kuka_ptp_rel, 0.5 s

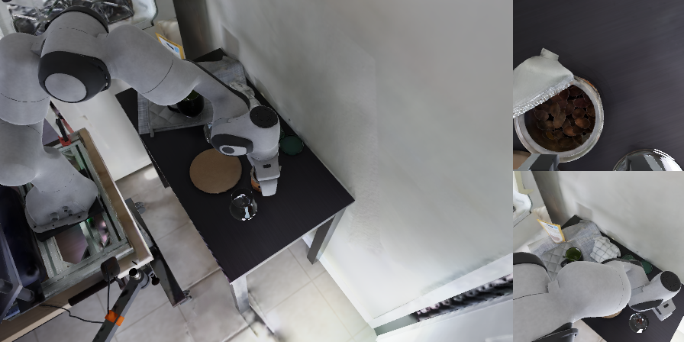R joints -18 33 -10 -114 9 146 32, 538 -280 123, -1 0 -100, -34 -94 0, 39. Camera 236 -742 1097, 26 43 -87, 85 -53 0

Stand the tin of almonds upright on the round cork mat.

PTP_REL {A1 -0.09, A2 0.09, A3 0.08, A4 0.07, A5 -0.06, A6 0.03, A7 0.03}
GRIP(40.1)
